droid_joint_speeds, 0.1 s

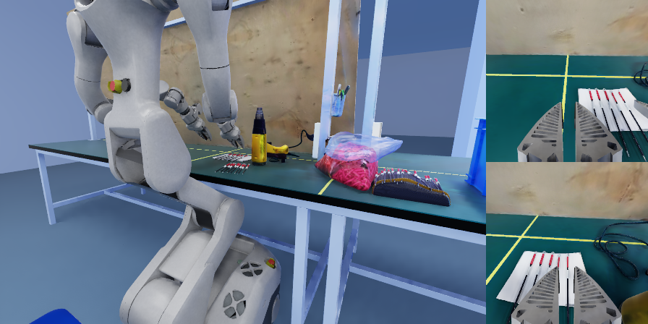R joints -63 7 -36 -85 38 -46 -50, 660 79 79, 77 7 -64, 9 -100 0, 31. L joints 82 28 2 -119 -60 63 40, 623 278 118, 76 3 -65, 5 -100 0, 25. Camera -435 -601 253, 84 50 -20, 51 -86 0

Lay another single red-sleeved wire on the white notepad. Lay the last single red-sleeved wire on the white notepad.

[-0.09, 0.07, 0.10, -0.30, 0.10, -0.31, -0.20, 0.58, 0.00, 0.00, 0.00, 0.00, 0.00, 0.00, 0.00, 0.78]
